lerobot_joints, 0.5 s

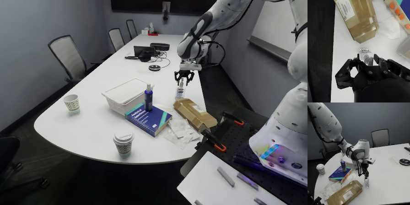R joints -30 43 5 -104 -6 147 21, 573 -261 134, -2 2 -100, 69 73 0, 58. Camera 90 546 607, 56 -59 -57, -71 -71 4
{"j1.pos": -30.1, "j2.pos": 43.5, "j3.pos": 5.0, "j4.pos": -104.5, "j5.pos": -6.4, "j6.pos": 146.6, "j7.pos": 21.2, "grip.pos": 66}

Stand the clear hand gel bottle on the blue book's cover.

{"j1.pos": -29.9, "j2.pos": 45.1, "j3.pos": 4.7, "j4.pos": -103.2, "j5.pos": -7.2, "j6.pos": 148.5, "j7.pos": 20.3, "grip.pos": 5}
